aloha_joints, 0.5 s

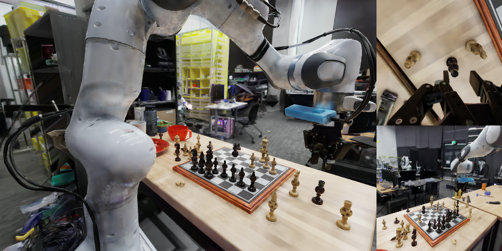R joints 6 12 -35 -112 8 122 -1, 525 -267 140, -3 0 -100, 52 85 -2, 34. Camera -109 -381 387, 65 72 -24, 75 -67 0
[0.112, 0.216, -0.612, -1.963, 0.142, 2.132, -0.017, 0.41]

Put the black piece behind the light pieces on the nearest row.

[0.082, 0.302, -0.587, -1.946, 0.220, 2.211, -0.096, 0.40]
